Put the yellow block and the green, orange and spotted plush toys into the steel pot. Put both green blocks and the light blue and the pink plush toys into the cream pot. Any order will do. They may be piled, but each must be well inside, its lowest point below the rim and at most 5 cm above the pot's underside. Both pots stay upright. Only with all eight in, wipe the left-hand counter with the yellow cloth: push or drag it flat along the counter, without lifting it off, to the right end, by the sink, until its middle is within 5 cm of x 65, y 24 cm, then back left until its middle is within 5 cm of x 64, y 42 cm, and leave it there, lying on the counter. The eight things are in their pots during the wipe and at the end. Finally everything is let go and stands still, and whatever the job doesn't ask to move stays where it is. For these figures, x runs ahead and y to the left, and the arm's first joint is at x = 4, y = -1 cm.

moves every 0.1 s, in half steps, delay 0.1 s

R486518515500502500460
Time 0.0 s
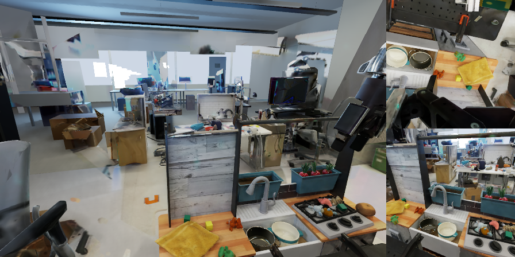C516 R585545348475596509412481456090e627480225

R474534529499502497460
R459554545499504497460
R445566555498506496469
R438572560497506498479
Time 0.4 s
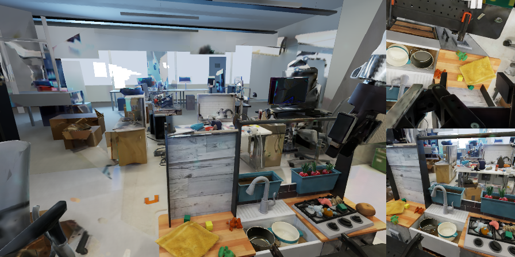C516 R583551353477597510411483457055e626476230

R452552545497506498489
R452552545497506498500
R450550551498506499500
R442554558500508500500
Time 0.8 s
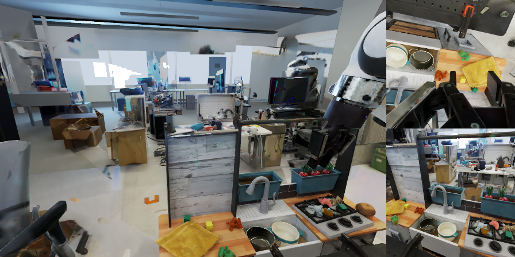C516 R577560359479597509410485459045e623469241

R450542549498506499500
R448546552498506499500
R444548557498506499500
R437554564498508499500
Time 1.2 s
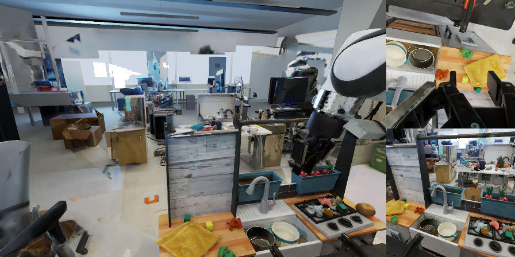C516 R572567364481598509409486460045e620464250

R447544554497506501500
R444548557496506500500
R442550560497508501500
R436556566498508499500
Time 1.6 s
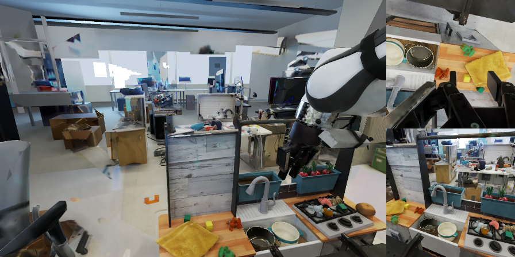C516 R566575371483598509408487462045e614460265

R445546555498508499500
R443550556498506499500
R442552560498508499500
R439558565498508499500
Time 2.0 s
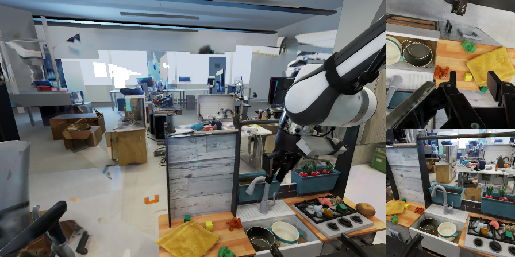C516 R559583377484598509407488464045e608459279

R447548556498506499500
R448552559499506497500
R447554564500506496500
R442560568500506496500
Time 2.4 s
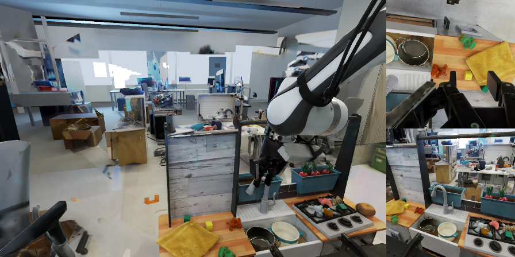C516 R553591384485599508406489467045e603460291

R452548557
R449552560501506498500
R447556564502506497500
R442560568502506497500
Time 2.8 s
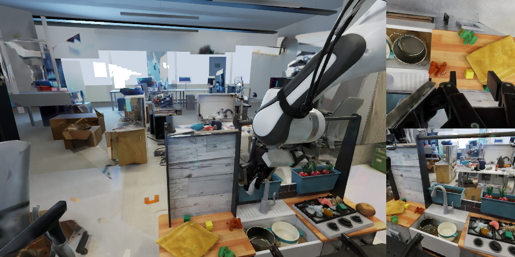C516 R548598389487599507406490469045e599463302

R449550557502506497500
R449554560500506496500
R451556566500506496500
R447560571502506497500
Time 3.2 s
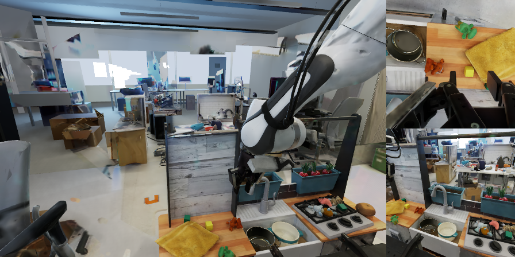C516 R541606396489599507405491471045e593468312

R456550562502506497500
R456554562502506497500
R453558565503506495500
R449562572503506495500
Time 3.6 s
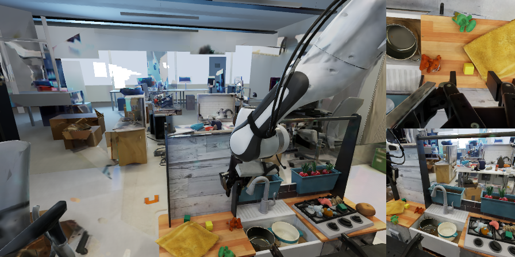C516 R535615403490599506404492473045e587476322

R457552560503506495500
R457558560502506494500
R457562563502506494500
R455568566503506492500
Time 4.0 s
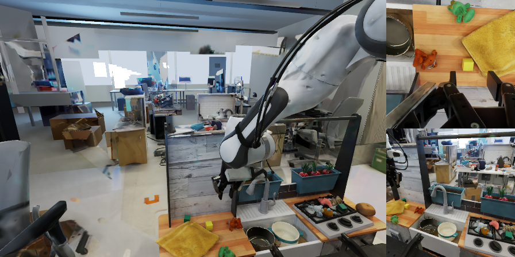C516 R529622409491599507403493475045e582483329

R463554557502506494500
R464560553500506493500
R464566553498506492500
R463572557499506490500
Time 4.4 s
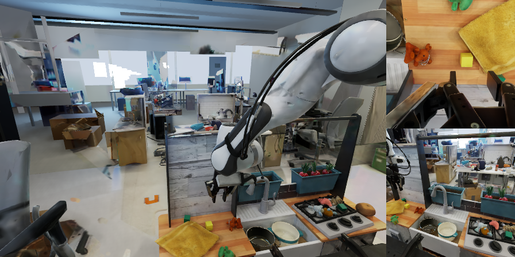C516 R523633415493600507403495477045e576494335

R470560550501506491500
R474562545500506493500
R477560540500504493500
R482554536500504493500
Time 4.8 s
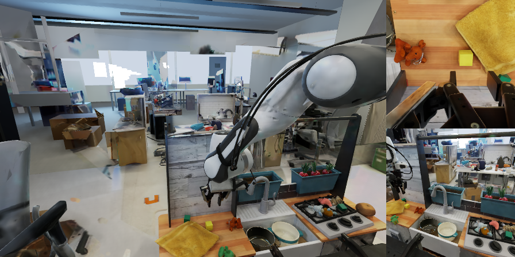C516 R519642420495600506402496479045e572503339

R484548535502504494500
R488540530502504494500
R489526524502504494500
R493520519502502494500
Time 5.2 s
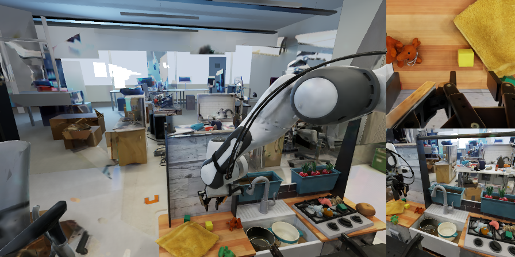C516 R518650423496600506402497480045e570510342

R496516517502502494500
R497514515500502493500
R499514513500502493500
R499516513502504494500
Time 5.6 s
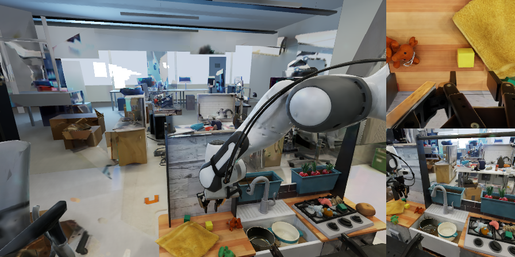C516 R517652423496600506402498480045e569514343

R499516513502504494500
R500512512502502494500
R500506512
R500500512
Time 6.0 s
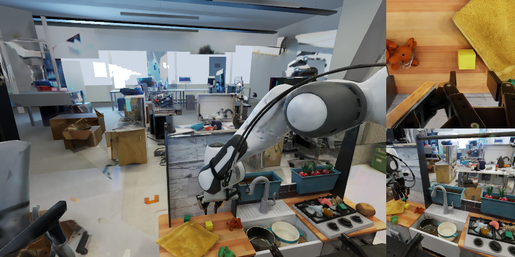C516 R517655424497600506402498481045e568516343

R501496510
R501496510
R500496507
R500498504
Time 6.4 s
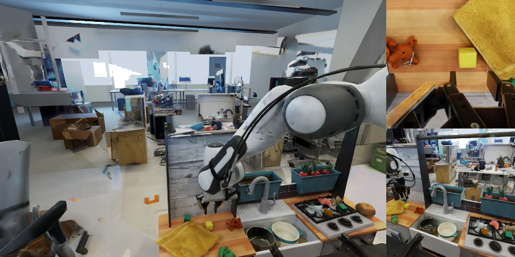C516 R517655425498600507402500481045e567517343

hold
hold
hold
hold
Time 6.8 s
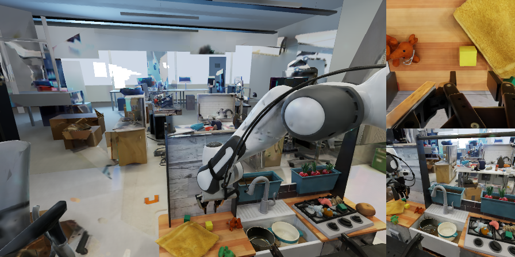C516 R517655425499600507402501481045e567517343

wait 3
R499522502497500501500
R500546504493500500500
R498568506493500500500
R497576508494500501500
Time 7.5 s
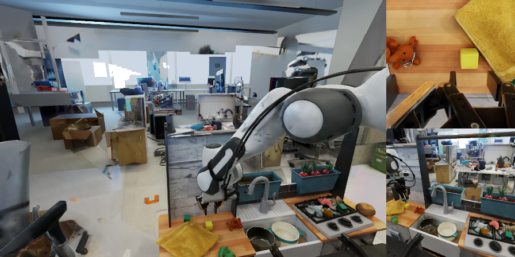C516 R517657425500600505402501482045e567519343

R495574508
R492562509
R491540511
R491530511
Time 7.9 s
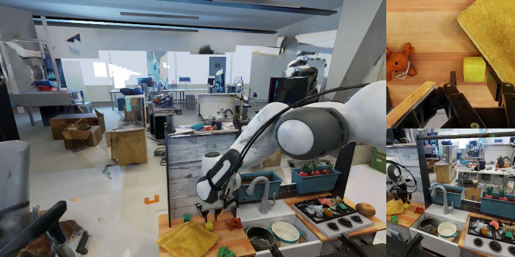C516 R518668425502600504402502482045e566529345

R492522509
R493522507
R496522507
R497522505
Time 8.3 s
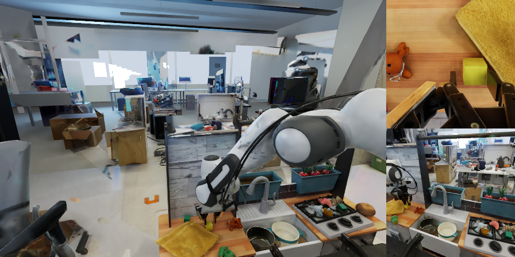C516 R517671425502600504402502481045e565532345

R497518505
R495516504
R495516504
R496512502
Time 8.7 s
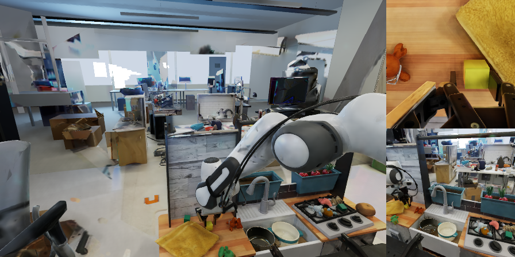C516 R517674426502600504402502481045e565535346

R496510502
R496506502
R496504502
R496502502497502505460
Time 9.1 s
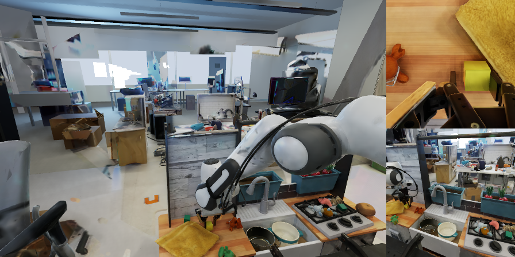C516 R517675426502600504402502481045e565536346

R497502501497502505460
R497502501497502505460
R497502498497500505470
R497502498498500503471
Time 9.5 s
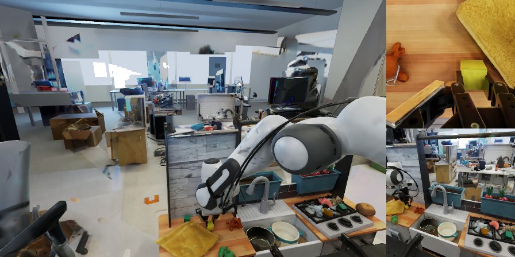C516 R517675427500600504402501483030e566536346

R496502495499498502471
R496502495
R498502496
R498502496
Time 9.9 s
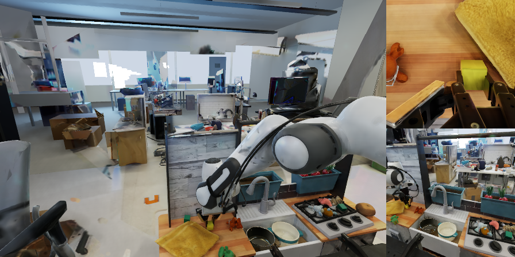C516 R517675426499600503402500482030e566536346

hold
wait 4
R501476498
R502450497
R527414496503508499490
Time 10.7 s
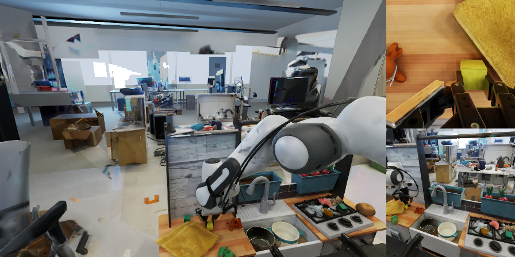C516 R516675426499600503402500482030e566534346

R554382494507516497490
R586390491508522495490
R610410485510526495490
R621438478510528495490
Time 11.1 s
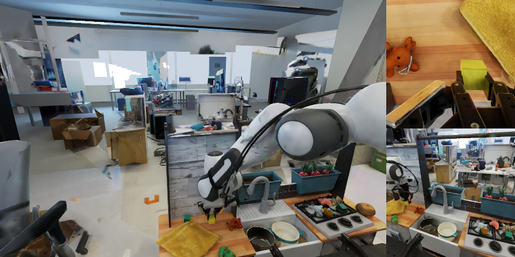C516 R522664428500600506401501488030e567526345

R597458475509524497490
R596470473508522498490
R595470478508522498490
R603470481508522498490
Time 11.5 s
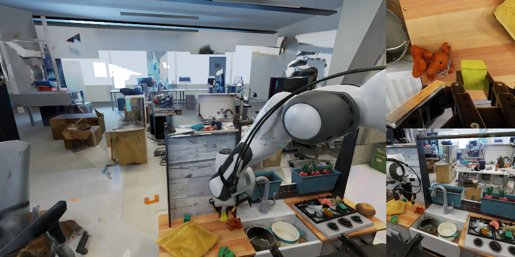C516 R536662427503600509400503497030e569518345

R586470484507520500490
R588468485509520501490
R591468485509520501490
R600468486509522501490
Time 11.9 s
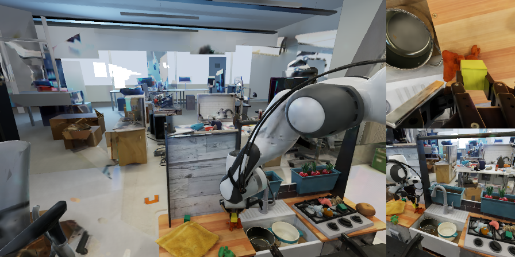C516 R548662426505599512400505504030e572514345

R581470485509518501490
R584472485509520501490
R586474484509522501490
R595476485509524501490
